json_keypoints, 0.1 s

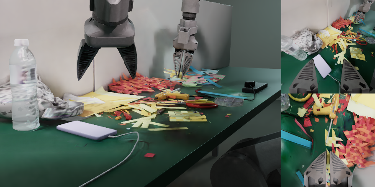R 590 -217 70, 15 -3 -99, 94 30 13, 13. L 464 433 147, 45 -46 -76, -71 -70 0, 119. Camera -28 1022 239, 55 -82 -18, -83 -55 0
{"right": {"points": [572.0, -213.1, 188.3, 573.9, -221.8, 67.4, 605.2, -211.7, 71.8]}, "left": {"points": [409.3, 488.2, 238.7, 414.7, 384.5, 146.9, 513.1, 482.1, 147.1]}}

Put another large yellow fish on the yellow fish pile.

{"right": {"points": [558.9, -191.0, 192.5, 567.3, -197.4, 72.6, 586.2, -191.3, 75.2]}, "left": {"points": [409.4, 488.2, 238.7, 414.5, 384.5, 146.8, 513.0, 482.1, 146.9]}}
